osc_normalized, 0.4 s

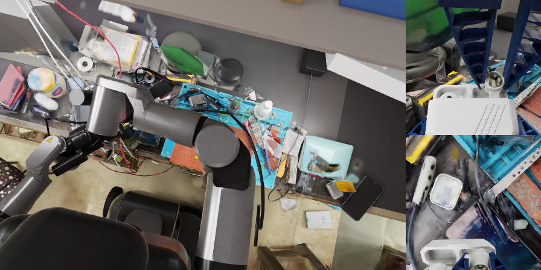R 378 52 98, 25 -13 -96, -67 -74 -7, 15. L 368 88 71, 71 -70 -9, -70 -71 0, 61. Camera 233 -138 942, 12 2 -99, 24 -97 1

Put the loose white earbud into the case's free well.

[-0.029, 0.023, -0.017, 0.000, 0.000, 0.000, 1.00, 0.000, 0.000, 0.000, 0.000, 0.000, 0.000, 0.62]
